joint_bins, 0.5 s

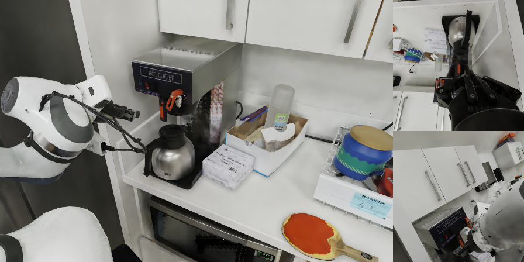R joints -20 -52 83 -154 9 181 54, 366 413 318, 84 16 -52, -20 98 -2, 10. Camera -6 -202 703, 61 58 -54, 69 -72 0

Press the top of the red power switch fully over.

110 140 127 145 121 133 118 0
